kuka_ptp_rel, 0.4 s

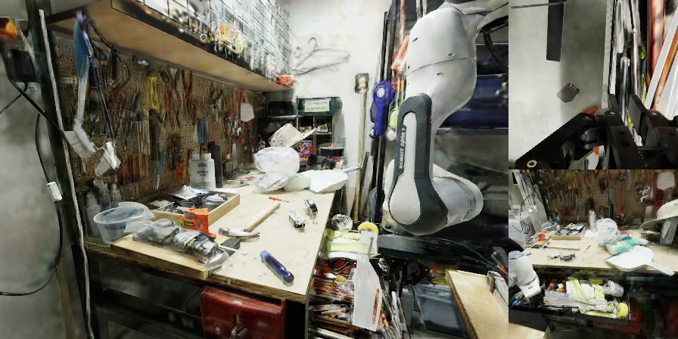R joints -33 25 3 -162 9 190 43, 276 -175 -139, 1 0 -100, 99 11 0, 18. Camera 321 485 291, 47 -86 -19, -88 -47 -2

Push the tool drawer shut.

PTP_REL {A1 0.91, A2 -4.37, A3 -0.61, A4 -1.50, A5 0.69, A6 -2.87, A7 -0.31}
GRIP(19.1)
